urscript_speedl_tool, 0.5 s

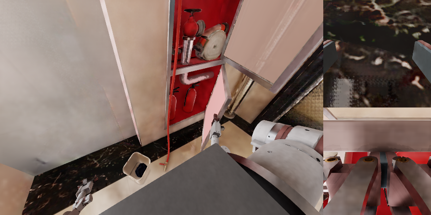R 393 543 527, 38 1 93, 0 100 -1, 0. L -635 1089 276, -36 67 64, 88 2 47, 78. Base. Head -29 41. Camera 1220, 0 66 75, 100 0 0

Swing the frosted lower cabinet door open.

speedl(in_tool([0.126, 0.012, 0.004, 0.00, 0.01, 0.01]), a=5) # right
rq_move(255) # right
speedl(in_tool([0.000, 0.000, 0.000, 0.00, 0.00, 0.00]), a=5) # left
rq_move(0) # left
set_base([0.000, 0.000, 0.000])
set_head([0.00, 0.00])
